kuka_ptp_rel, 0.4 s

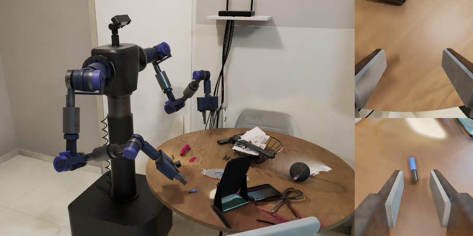R joints 90 -76 -63 -108 39 77 -32, 499 -391 74, 60 33 -73, 48 -88 0, 27. L joints 61 89 -78 -109 -20 123 -2, 438 296 120, 13 -21 -97, -61 -79 9, 55. Camera 937 -1678 887, -32 88 -34, 94 34 0

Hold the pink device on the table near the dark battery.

R: PTP_REL {A1 -0.42, A2 0.31, A3 -0.60, A4 1.01, A5 1.10, A6 -1.80, A7 -0.83}
R: GRIP(24.6)
L: PTP_REL {A1 1.37, A2 2.34, A3 6.25, A4 1.42, A5 -3.28, A6 -8.21, A7 10.15}
L: GRIP(54.1)
